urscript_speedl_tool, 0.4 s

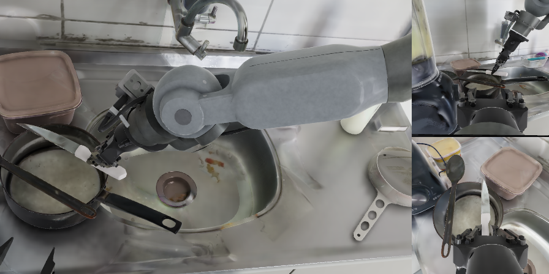R -43 756 497, -42 88 21, 45 0 89, 23. L -107 707 294, 16 31 94, 99 0 -17, 62. Camera 976, 17 78 60, 98 -21 0

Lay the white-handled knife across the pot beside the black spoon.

speedl(in_tool([0.001, 0.001, 0.000, 0.00, 0.00, 0.00]), a=5) # right
rq_move(136) # right
speedl(in_tool([0.000, 0.000, 0.000, 0.00, 0.00, 0.00]), a=5) # left
rq_move(79) # left
